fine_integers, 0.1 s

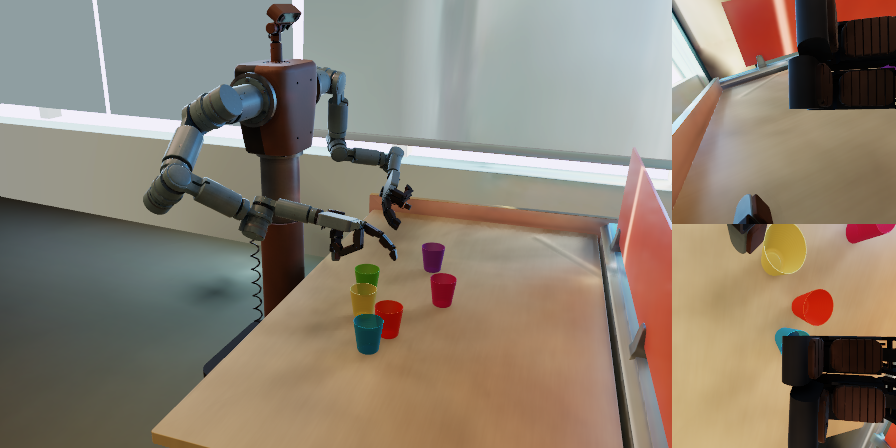R 443 -431 207, -4 -14 -99, -96 27 0, 144, tips -78 -42 124, -125 -203 92, -100 -217 86, -14 -82 62, 6 -92 53. L 362 368 87, 83 32 -46, 31 -95 -11, 146, tips -81 47 121, -118 210 87, -92 222 82, -12 83 61, 8 92 53. Base. Head 0 37. Camera 972 -1798 842, -37 87 -34, 92 39 0
44298,-43109,20691,18265,-24028,1296,14432,-7846,-4249,12360,-12497,-20309,9234,-10034,-21676,8622,-1413,-8154,6156,553,-9172,5266,36216,36788,8665,-24736,-3120,-14623,14634,-8103,4734,12069,-11795,21019,8691,-9230,22225,8226,-1214,8252,6103,835,9177,5284,0,0,0,2,6528

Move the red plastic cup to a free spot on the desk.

44297,-43109,20690,18261,-24029,1268,14471,-7862,-4265,12359,-12552,-20387,9147,-10052,-21702,8592,-1413,-8162,6174,554,-9177,5281,36194,36773,8658,-24743,-3125,-14609,14580,-8061,4701,12071,-11805,21036,8673,-9239,22240,8207,-1214,8252,6103,835,9177,5284,1022,183,0,0,6525
